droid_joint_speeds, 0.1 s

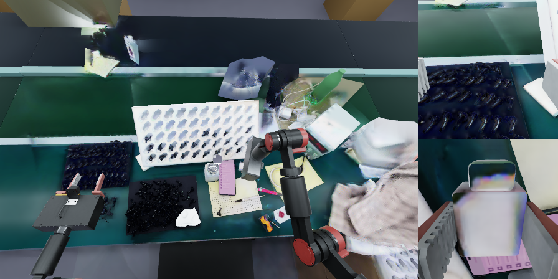R joints 144 -110 -83 -49 -17 103 113, 506 -149 68, 0 0 -100, -97 26 0, 36. L joints -50 -88 105 -141 28 35 -20, 438 413 178, 93 2 -37, 1 -100 -3, 70. Torso joints 573. Base. Head 0 54. Camera 339 37 784, 37 -4 -93, 0 -100 5

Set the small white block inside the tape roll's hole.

[0.01, 0.00, 0.00, 0.00, 0.00, 0.00, 0.00, 0.63, 0.00, 0.00, 0.00, 0.00, 0.00, 0.00, 0.00, 0.00, 0.000, 0.000, 0.000, 0.00, 0.00, 0.00]
